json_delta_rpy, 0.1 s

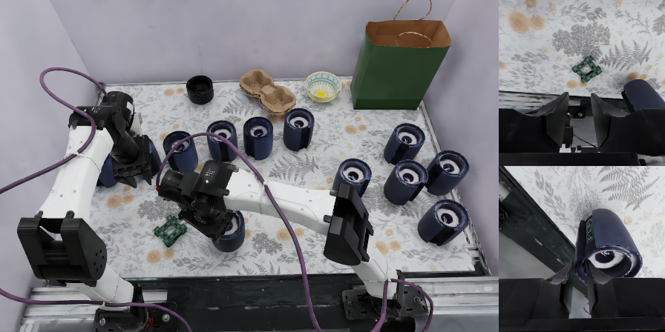R 154 91 144, 12 18 -98, 81 -59 -1, 16. L 290 269 187, 20 -4 -98, 11 -99 6, 34. Camera -178 11 952, 54 -1 -84, -6 -100 -3

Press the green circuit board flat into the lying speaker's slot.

{"right": {"position": {"x": -0.1, "y": -0.2, "z": -2.6}, "rotation": {"roll": -1.3, "pitch": 0.7, "yaw": 1.0}, "grip": 0.00}}
